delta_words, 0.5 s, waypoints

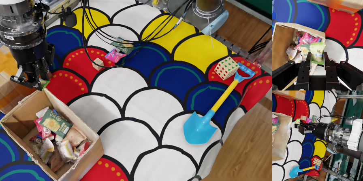R -226 524 318, -8 99 -9, 37 11 92, 28. Camera 744, 4 87 49, 100 -4 0

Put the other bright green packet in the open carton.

R left 21 down 37 near 63 tipnear 1 tipleft 1 open 40
